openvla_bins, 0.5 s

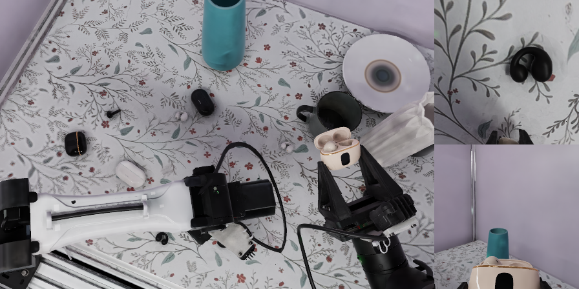R 171 24 487, -36 -93 3, 93 -36 6, 54. L -17 142 719, -3 27 96, -70 68 -21, 16. Camera 757, 0 -27 -96

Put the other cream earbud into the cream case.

128 128 128 128 128 128 135 128 127 127 128 129 129 33
